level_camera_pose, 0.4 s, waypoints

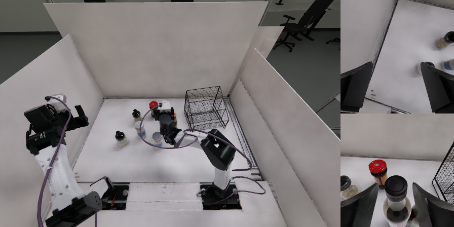R -45 629 546, -9 1 100, 100 -2 9, 64. L -466 512 381, -25 46 85, 96 0 28, 92. Camera 850, -1 77 63, 100 1 0
R489657386491501600600498509064 L384628345475546585596500528092

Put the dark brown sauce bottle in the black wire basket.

R489657387491501600600498509060 L384628345475546585596500527092
